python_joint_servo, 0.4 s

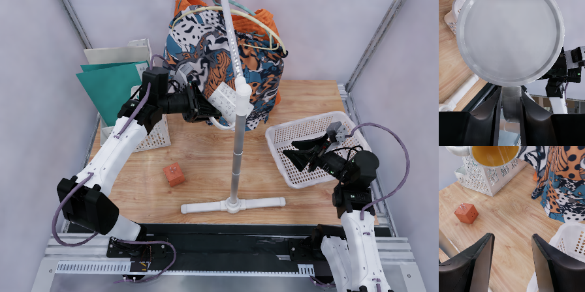R joints -8 37 29 11 -58 13, 239 -185 274, 64 77 2, 76 -62 -18, 41. L joints -20 85 85 -28 45 -48, 320 43 335, 34 -88 -33, -23 -42 88, 14. Camera -168 22 956, 52 1 -86, 1 -100 -1
right.servo_j([-0.133, 0.642, 0.512, 0.187, -1.005, 0.226])
right.gripper.move(0.041)
left.servo_j([-0.350, 1.479, 1.492, -0.487, 0.793, -0.830])
left.gripper.move(0.014)

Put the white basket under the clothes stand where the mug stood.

right.servo_j([-0.295, 0.684, 0.686, -0.457, -0.821, 0.314])
left.servo_j([-0.408, 1.622, 1.808, -0.931, 0.612, -0.298])
left.gripper.move(0.000)
